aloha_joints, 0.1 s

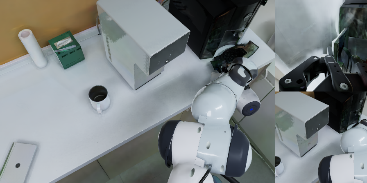R joints -35 50 -22 -89 122 148 -35, 528 -634 39, 75 -38 -54, 48 -24 84, 20. Camera 155 26 1019, 41 -23 -88, -48 -88 0
[-0.608, 0.874, -0.380, -1.555, 2.136, 2.579, -0.615, 0.24]

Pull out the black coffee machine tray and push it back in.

[-0.602, 0.875, -0.378, -1.553, 2.157, 2.590, -0.628, 0.00]
